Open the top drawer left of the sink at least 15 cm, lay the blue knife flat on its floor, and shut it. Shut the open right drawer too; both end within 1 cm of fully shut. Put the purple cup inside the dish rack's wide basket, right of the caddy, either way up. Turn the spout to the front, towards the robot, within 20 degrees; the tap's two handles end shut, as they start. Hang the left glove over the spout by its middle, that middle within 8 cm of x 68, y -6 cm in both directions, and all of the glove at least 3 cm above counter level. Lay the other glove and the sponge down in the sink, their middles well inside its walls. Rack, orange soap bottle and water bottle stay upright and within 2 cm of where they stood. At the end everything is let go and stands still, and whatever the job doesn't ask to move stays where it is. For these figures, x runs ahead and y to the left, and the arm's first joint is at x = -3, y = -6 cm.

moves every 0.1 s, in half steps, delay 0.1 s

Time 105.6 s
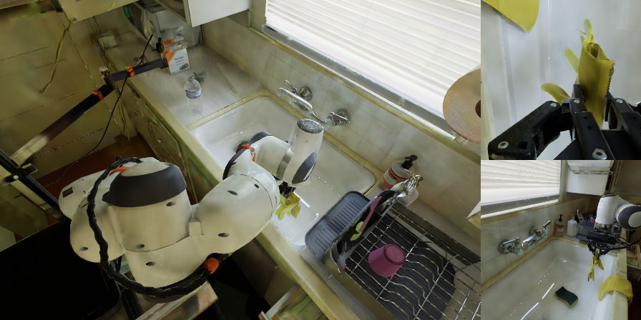C552 R542702369498600498578503562021e467591290

R528586569505502497490
R535582579505502497490
R536572580507502497490
R537572584507502497490
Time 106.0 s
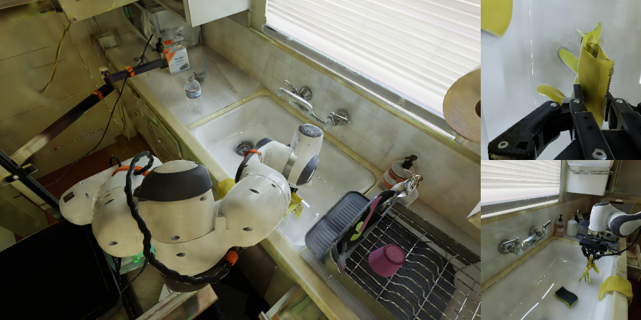C552 R547712375499600497578503562021e475597295

R540574585508502498490
R538574581508502498490
R537580584513502494490
R537586584515500489490
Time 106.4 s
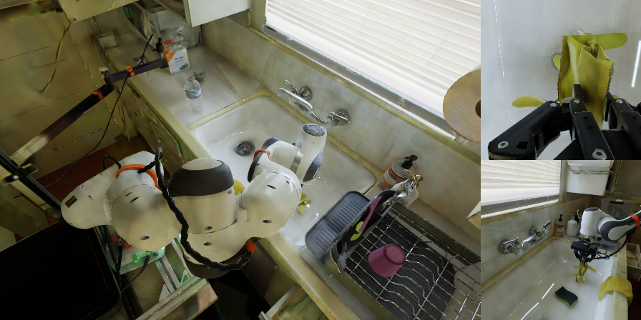C552 R554720383500600497578501562021e483604301

R534588581518500487490
R528590578518502487490
R524588575518502487490
R511584566515502491490
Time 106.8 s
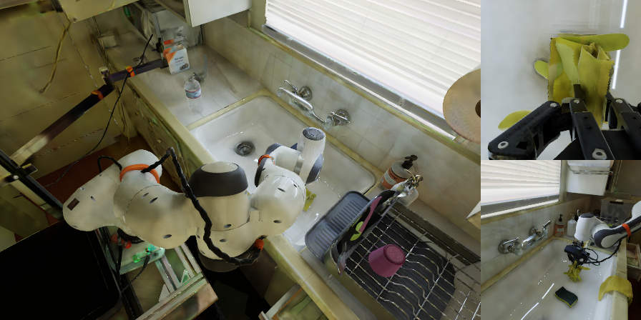C552 R562728391508600503578492562021e489612306

R501582557513500494490
R489574547510500498490
R487562548510500498490
R488546545510500498490
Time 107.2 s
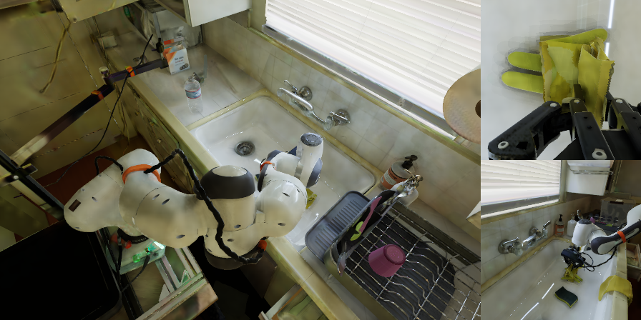C552 R566735395512599506577487562021e491618308

R487538544510502498490
R485530538508502498528
R483526535508502498528
R480524534508500498528
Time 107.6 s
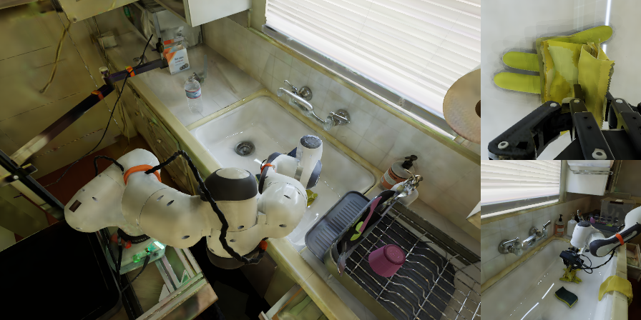C552 R567738397513599507577485562025e492621309

R480524532506500499520
R477524531506500499511
R477524531506500499500
R477522526507500501500
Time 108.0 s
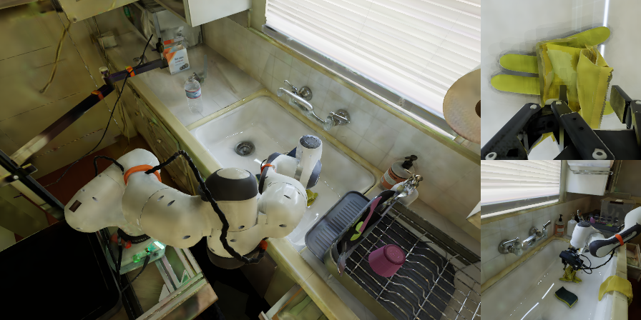C552 R567738398514599508577484561049e493622309

R482516517
R488508508
R494502501
R496496497
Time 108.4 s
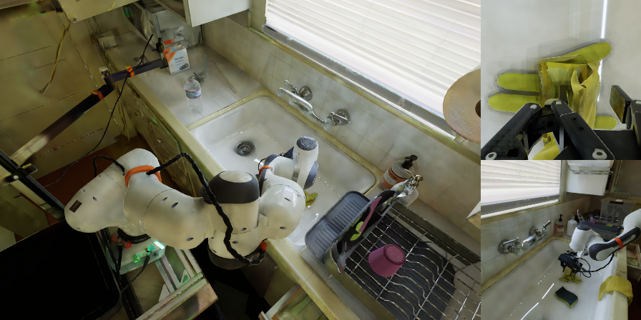C552 R565741402513599511577483561049e493624309

R497494495
R497494495
R497446493
R494398492
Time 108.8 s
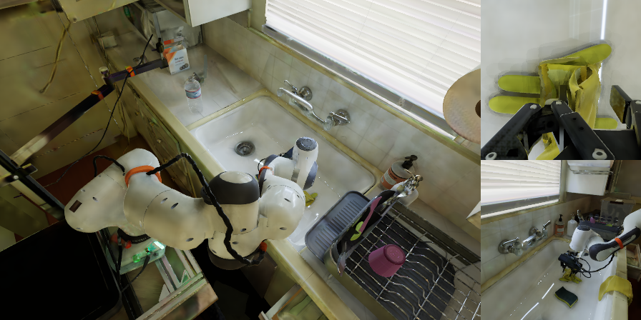C552 R565741402513598512577483561049e493624309

R490356494
R481332489494500501500
R471326490488488503500
R462330494484476503500
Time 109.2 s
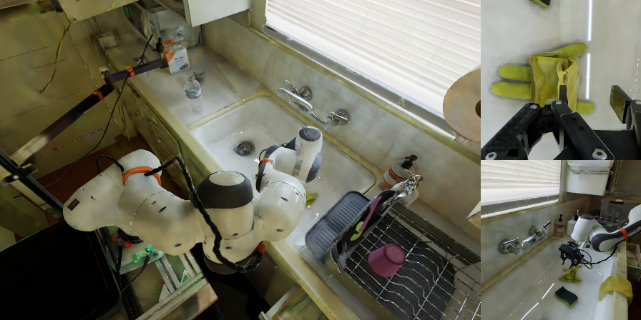C552 R566723404515598515578479559049e490617305

R461342496482472504500
R462352498482470504500
R465376497485474505500
R471396494486478504500
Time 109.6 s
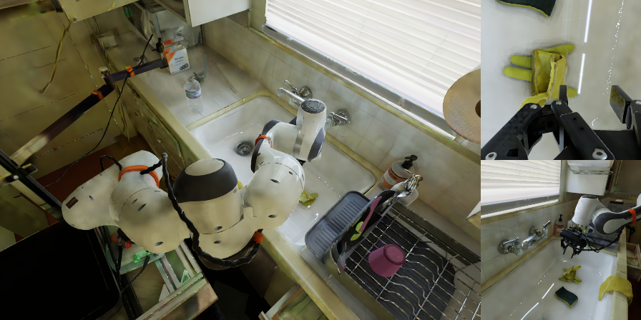C552 R562700406514598513571481567049e485605304

R476420491489482505500
R480438490491484504500
R482452491492488506500
R484460490494488505500
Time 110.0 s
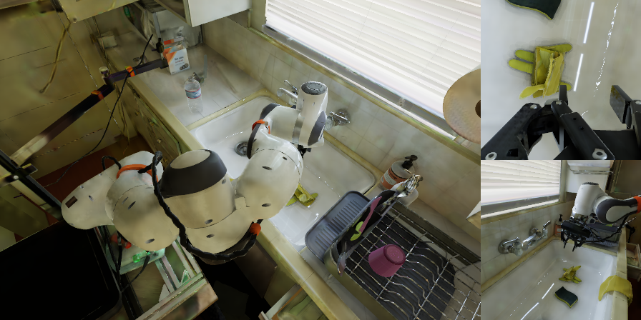C552 R560689407514598511567483573049e483600304

R486466489494490505500
R488468488494492505500
R488474488494492505500
R490478487494494505500
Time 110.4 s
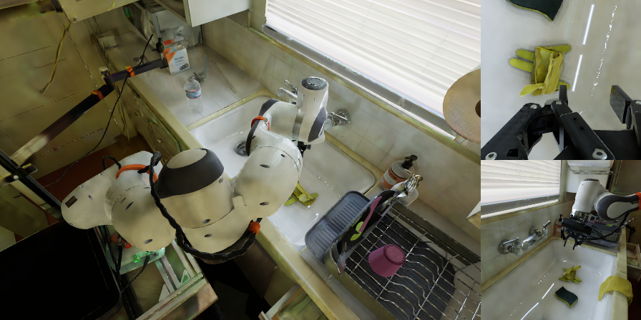C552 R559686407513598511565483574049e482599304

R490482487494494505500
R490484487494494505500
R491484486494494505500
R491484486494494505500
R495484489495496503500
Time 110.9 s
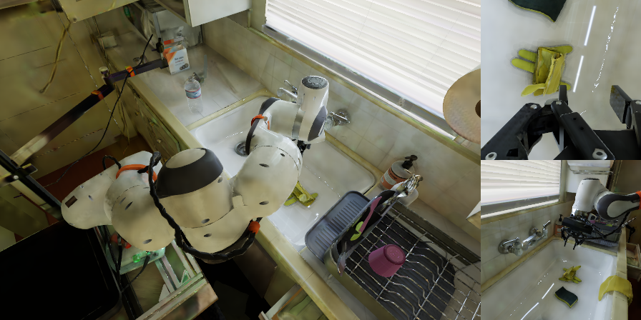C552 R558685407512599510564484575049e482598304

R498488492
R502492495
hold
hold
